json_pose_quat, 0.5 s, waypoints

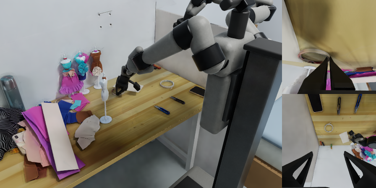R 369 -180 351, 30 -1 -95, 4 100 0, 89. L 574 129 14, 26 31 -92, -76 65 0, 5. Camera -409 805 772, 63 -55 -54, -66 -75 0
{"right": {"position": [0.369, -0.180, 0.351], "rotation": [0.151, 0.022, 0.988, -0.003], "gripper": 0.089}, "left": {"position": [0.574, 0.129, 0.014], "rotation": [0.186, -0.406, 0.890, 0.087], "gripper": 0.005}}

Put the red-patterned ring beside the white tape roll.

{"right": {"position": [0.369, -0.179, 0.352]}, "left": {"position": [0.562, 0.111, 0.062], "rotation": [0.187, -0.406, 0.890, 0.088], "gripper": 0.000}}
